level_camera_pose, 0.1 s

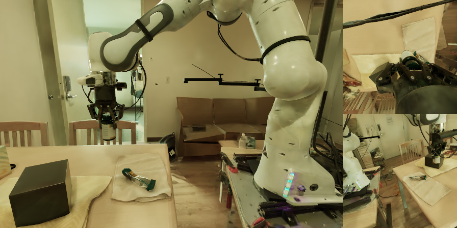R -255 199 631, -1 100 4, 100 1 0, 50. Camera 415, 0 22 98, 100 -1 0
R436550408499600504600501500050

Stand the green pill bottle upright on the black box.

R422548390500600500600500499011
